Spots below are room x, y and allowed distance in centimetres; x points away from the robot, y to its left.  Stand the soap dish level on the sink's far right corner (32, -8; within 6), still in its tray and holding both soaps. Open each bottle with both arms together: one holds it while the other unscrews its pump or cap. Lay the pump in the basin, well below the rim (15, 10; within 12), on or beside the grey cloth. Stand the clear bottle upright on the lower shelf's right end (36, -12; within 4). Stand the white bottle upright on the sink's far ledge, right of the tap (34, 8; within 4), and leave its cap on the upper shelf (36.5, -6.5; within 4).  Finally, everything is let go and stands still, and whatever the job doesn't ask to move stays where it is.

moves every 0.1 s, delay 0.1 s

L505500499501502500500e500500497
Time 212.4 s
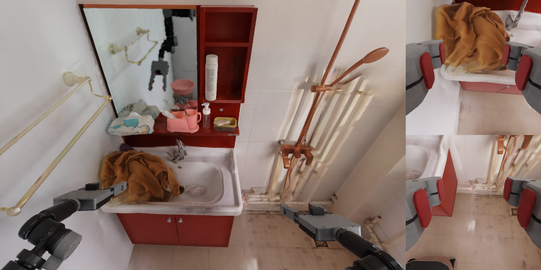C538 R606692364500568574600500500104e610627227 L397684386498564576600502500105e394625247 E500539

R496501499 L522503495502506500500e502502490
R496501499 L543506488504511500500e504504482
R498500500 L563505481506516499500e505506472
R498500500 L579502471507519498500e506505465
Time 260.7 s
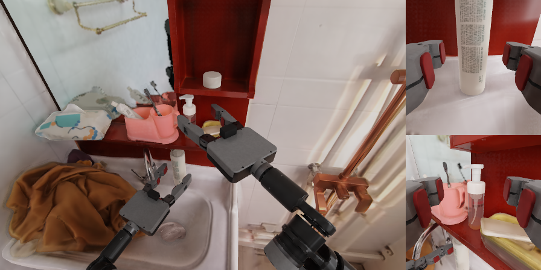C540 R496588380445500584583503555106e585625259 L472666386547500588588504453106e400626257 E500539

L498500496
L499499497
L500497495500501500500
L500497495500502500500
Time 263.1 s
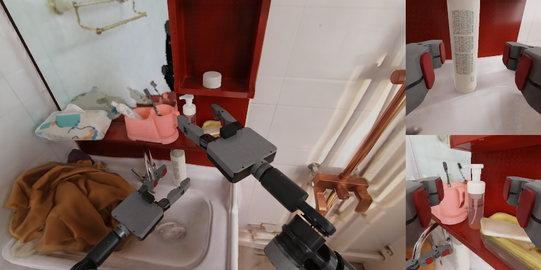C540 R496588380445500584583503555106e585625259 L472662379554500584584504446106e388627251 E500539

hold
hold
hold
hold
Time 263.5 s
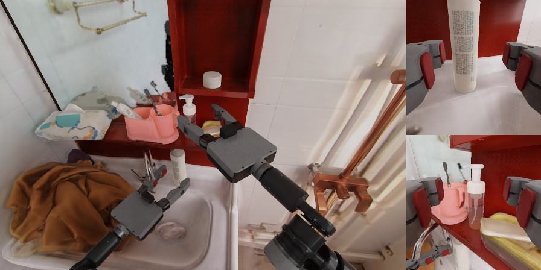C540 R496588380445500584583503555106e585625260 L472662378554500584584504446106e388627250 E500539

R499501503500500500490 L501500497
R497502506500500500490 L502500494500501500500
R496503509500500500488 L502500492
R496502511500500500482 L503500490500502500500
R496502512501500500484 L504500488
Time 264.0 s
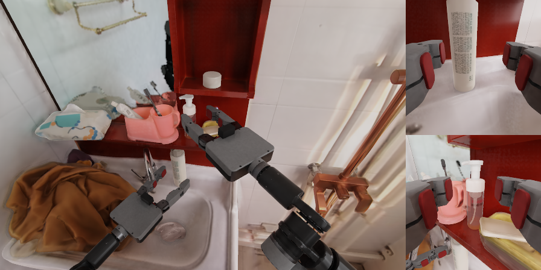C540 R495590383445500584584503555077e585625260 L472662376555500584584504445106e387628249 E500539

R495502511501500500490 L503499488500502500500
R495503511500500500512 L505499488500503500500
R494501511 L506499489
R494500511 L508498490500502500500
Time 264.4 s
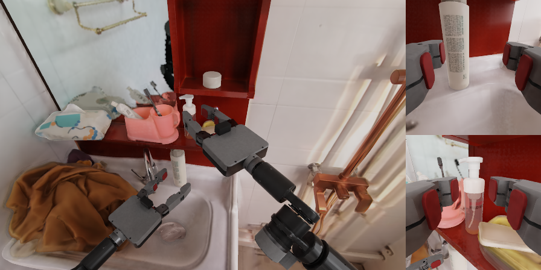C540 R493591388445500583583502555060e583623263 L474661371558500582582504442106e384628246 E500539

R494500510 L509498490500502499500
R494500508 L510498491500502500500
R495500507e503495511 L511498492500503500500
R497499505500500500505e507496510 L511497494
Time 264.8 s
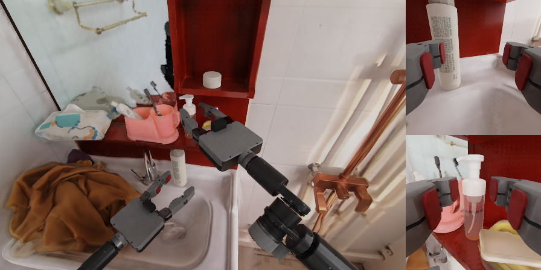C540 R490590392445500583583503555061e580621265 L478660367560500580580504440106e384628244 E500539

R499500503 L512498494500502500500e506503495
R499500502500500500483 L512497494500503500500
R499501502500500500489 L511498494
R499500501500500500508 L507498496
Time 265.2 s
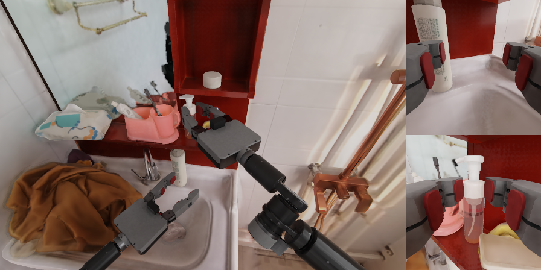C540 R490590393445500583583503555042e581620267 L483659365563500578577504437106e385629244 E500539

R498500504500500500476 L507499496500501500500
R496500506500500500474e503496509 L509498495500502500500
R496501505500500500495e504496509 L507498496
R497500505501500500486 L507498497500501500500
